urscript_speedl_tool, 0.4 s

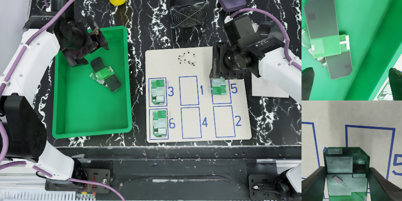R 150 780 324, -22 91 34, 97 23 2, 43. L -237 730 390, 8 92 38, 87 -24 42, 77. Camera 850, -8 95 30, 100 8 0

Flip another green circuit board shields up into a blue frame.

speedl(in_tool([-0.014, 0.008, 0.036, -0.14, -0.01, -0.06]), a=5) # right
rq_move(170) # right
speedl(in_tool([-0.011, -0.014, 0.054, 0.11, 0.04, 0.02]), a=5) # left
rq_move(31) # left
